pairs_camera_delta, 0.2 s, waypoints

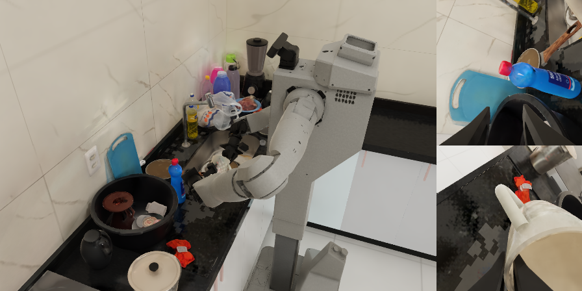R 38 94 1849, -30 87 -39, -73 -47 -49, 8. L -123 119 1655, -29 -29 91, 49 77 41, 30. Camera 1504, 0 -83 -56

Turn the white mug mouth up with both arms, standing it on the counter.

R: position x=-2 y=+8 z=-1 rotation rx=+8.7 ry=+1.2 rz=-2.0 grip=-8 | L: position x=-20 y=+10 z=-10 rotation rx=-2.3 ry=-7.2 rz=-1.8 grip=-1
